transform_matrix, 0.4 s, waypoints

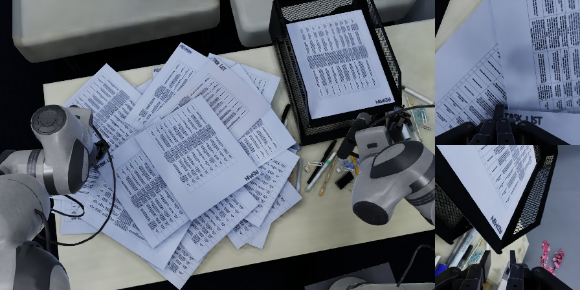R 408 -516 174, 64 -58 -50, 37 -34 87, 28. L 523 242 32, 0 -1 -100, 39 -92 0, 0. Camera 145 4 1261, 27 -7 -96, -27 -96 0
right matrix: 0.674 0.371 0.639 0.408 0.739 -0.336 -0.584 -0.516 -0.002 0.866 -0.500 0.174; gripper: 0.028
left matrix: 0.919 0.395 -0.004 0.523 0.395 -0.919 -0.007 0.242 -0.006 0.005 -1.000 0.032; gripper: 0.000

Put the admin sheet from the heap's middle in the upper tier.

right matrix: 0.712 0.359 0.604 0.412 0.702 -0.362 -0.613 -0.465 -0.002 0.860 -0.510 0.179
left matrix: 0.918 0.396 -0.004 0.523 0.396 -0.918 -0.007 0.242 -0.007 0.005 -1.000 0.032
